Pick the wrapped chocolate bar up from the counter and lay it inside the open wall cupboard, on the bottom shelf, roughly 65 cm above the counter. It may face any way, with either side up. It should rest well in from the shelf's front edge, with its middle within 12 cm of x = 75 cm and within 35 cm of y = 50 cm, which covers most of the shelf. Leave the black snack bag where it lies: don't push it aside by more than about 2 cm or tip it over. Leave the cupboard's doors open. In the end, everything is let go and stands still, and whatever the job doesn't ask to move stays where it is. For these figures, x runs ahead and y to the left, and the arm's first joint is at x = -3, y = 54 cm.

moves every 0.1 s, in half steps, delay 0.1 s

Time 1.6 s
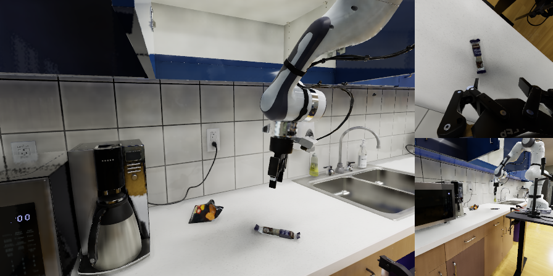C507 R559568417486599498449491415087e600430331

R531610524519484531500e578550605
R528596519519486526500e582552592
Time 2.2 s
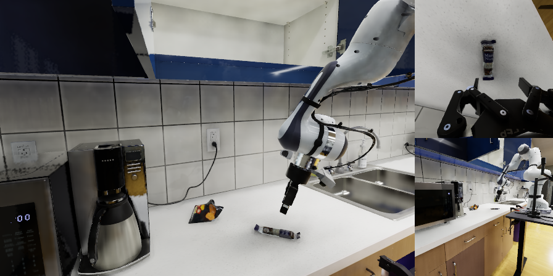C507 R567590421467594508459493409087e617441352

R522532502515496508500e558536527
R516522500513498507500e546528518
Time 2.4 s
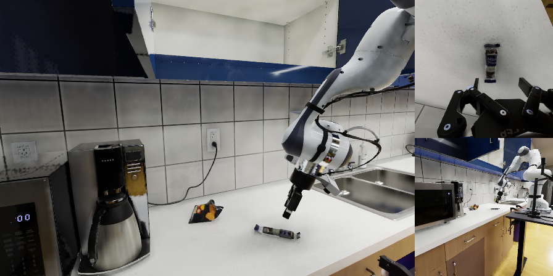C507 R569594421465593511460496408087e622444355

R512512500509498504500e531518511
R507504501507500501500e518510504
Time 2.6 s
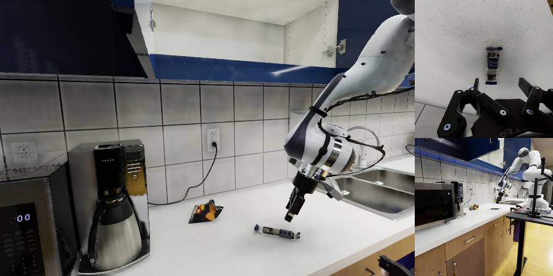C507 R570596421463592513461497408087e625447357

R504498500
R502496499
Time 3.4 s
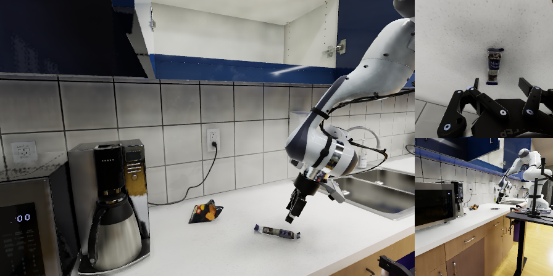C507 R571596422463591516461500408087e627448357

hold
hold
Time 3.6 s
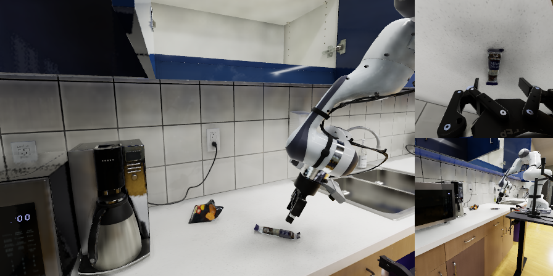C507 R571596421463591516461500408087e627448357

hold
hold
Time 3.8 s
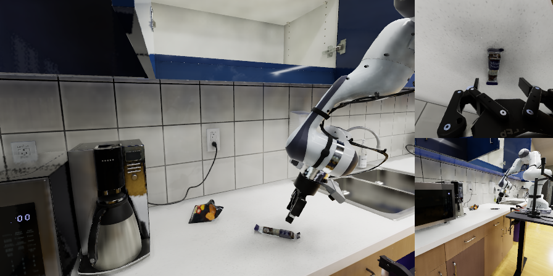C507 R571596421463591516461500408087e627448357

R498524501
R497546504
R496548505
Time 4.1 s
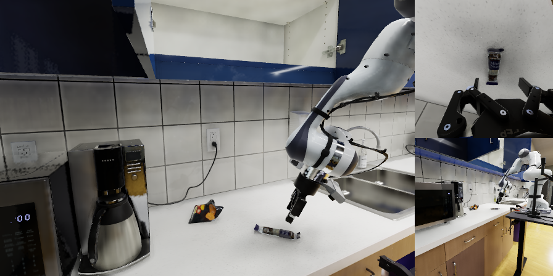C507 R571596422463591516461500408087e627448358

R492560507
R490562510
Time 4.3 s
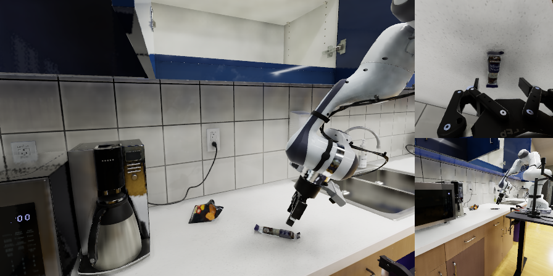C507 R571599421463592516460500408087e627450359

R490560515
R492550514
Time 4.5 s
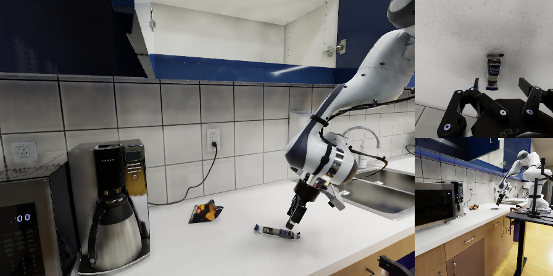C507 R571602421463592516460500408087e628452362

R494546515
R496542514
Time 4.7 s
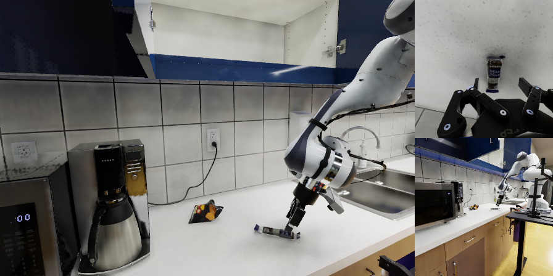C507 R570605421463592516460500409087e628455364

R496542514
R497542511
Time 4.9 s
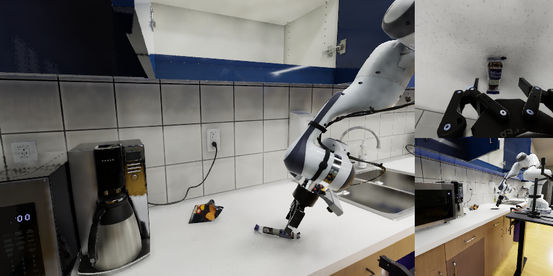C507 R570606421463591516459499409087e628456365

R497538511
R499538510
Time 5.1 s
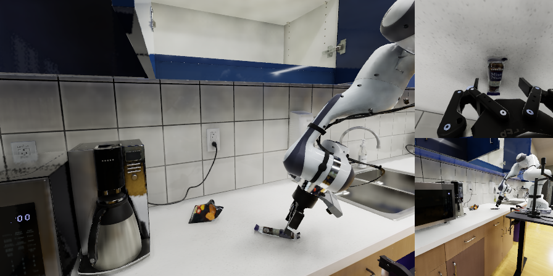C507 R570608422463591516459499409087e628458366

R499538510
R499536510
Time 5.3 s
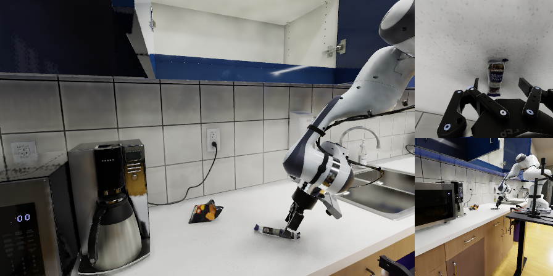C507 R570609422463591516459499409087e628459367

R499532507502496499460
R499528507502496499460
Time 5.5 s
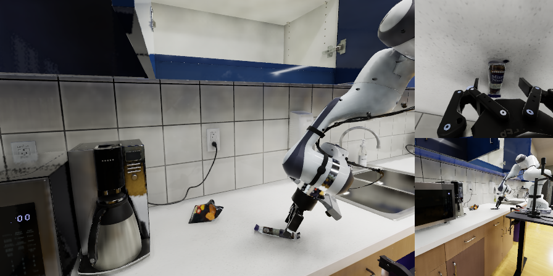C507 R570610422463591516459499409085e629460368

R501524506502496499460
R501522506502496499460
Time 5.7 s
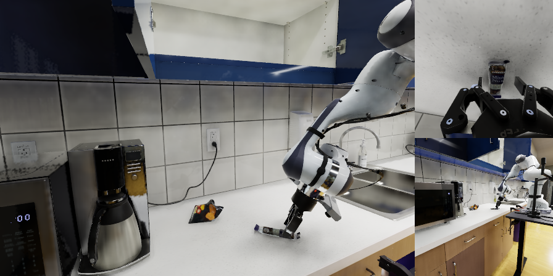C507 R569610422463591517458499409068e629460368

R501522506499496498460
R500520504499496498460
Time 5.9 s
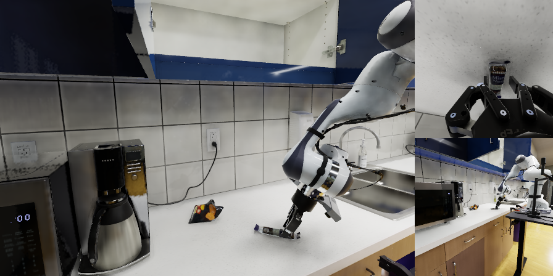C507 R570611422463591517459500409047e629461369

R499514503500498500460
R498508501500498500467
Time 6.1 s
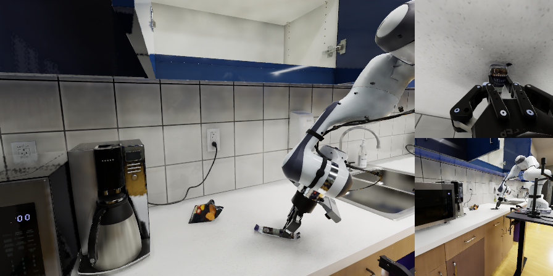C507 R570612423463591517460500408030e629462369

R501506497498500501472
R501506497498500501472
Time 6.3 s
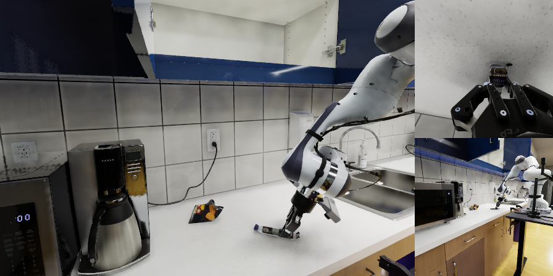C507 R570612423463591517460501408028e629462370

R500506496498500501472
R500504496
R500504496
R500504496
R500504496
R500504496
R500504496
R500504496
R500504496
R500504496
R500504496
R500504496
R500504496
R500476496497502499490
R500448496496502497490
R502422495495504491490
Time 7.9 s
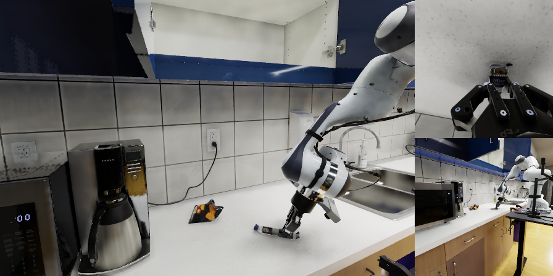C507 R570612424463591517460501408028e628462369

R501398493491506484490
R502376487488510482490
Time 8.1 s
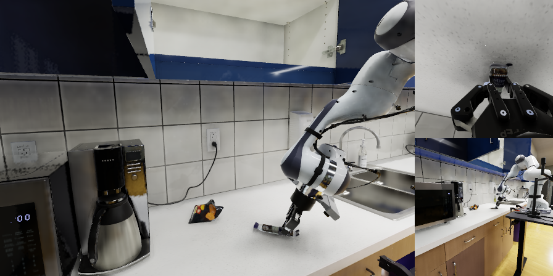C507 R569610425464592517460501408028e626459368

R506362481487512480490
R512350475489516481490
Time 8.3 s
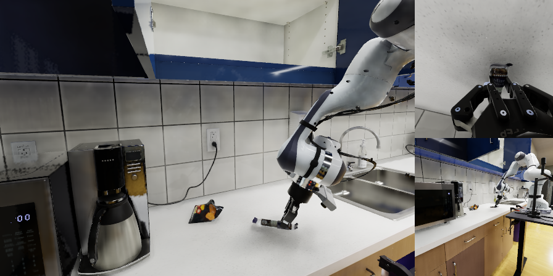C507 R568603426467593515459500409028e619452364

R519346469490518482490
R526342463490522485490
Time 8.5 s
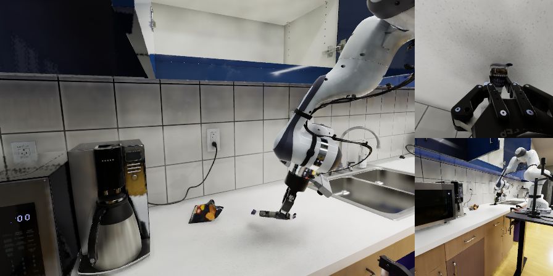C507 R568594427471595514457501409028e612444356

R528340460491524487490
R532336458492524489490
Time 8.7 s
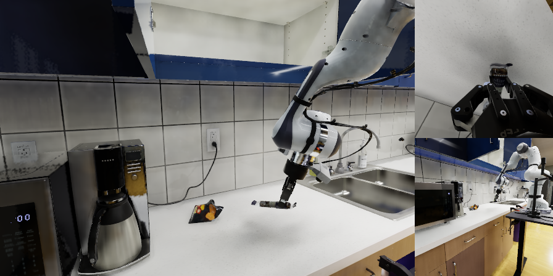C507 R568583427474596514454500411028e607437347

R532336455492524490490
R533334452494524494490
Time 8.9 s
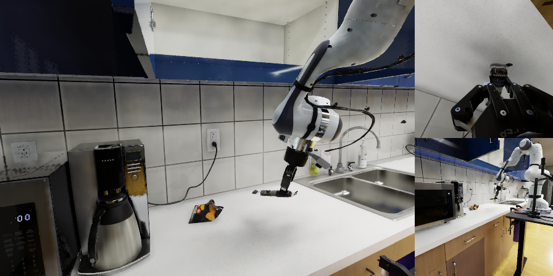C507 R569572427476596514450500413028e603432336

R532336451497524495490
R530338450499526498490
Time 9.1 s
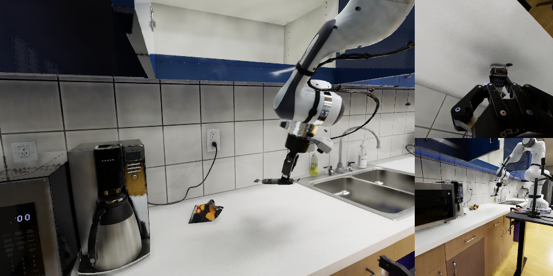C507 R570560426478596514446500416028e601428325

R530340450500526500490
R528342451502526504490
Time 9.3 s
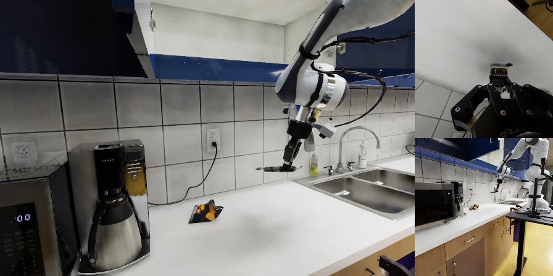C507 R571548425478596516443501418028e598427314

R527342453503526505490
R523344458504526507490
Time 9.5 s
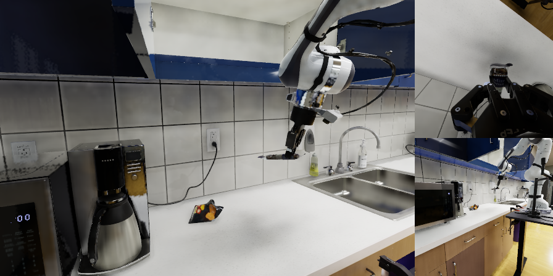C507 R573537424478596518439501421028e596426304

R519344460503526510490
R517346461504526511490
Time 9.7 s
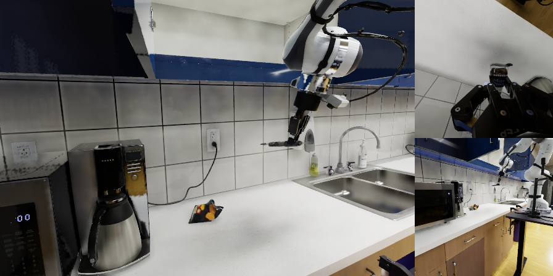C507 R574525422478595522435502424028e594427295

R517348464506526511490
R518350465506526511490
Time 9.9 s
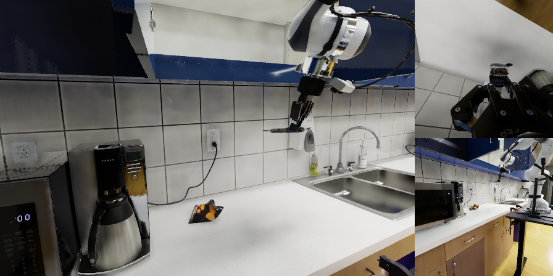C507 R575513421476594525431502428028e593429287

R516352466506526511490
R517354468507524512490
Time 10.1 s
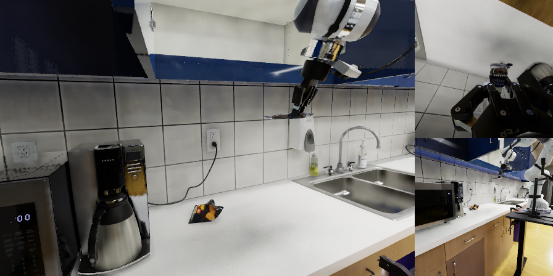C507 R576501420475592529428502431028e592430281

R518354470507524512490
R517356473508524511490
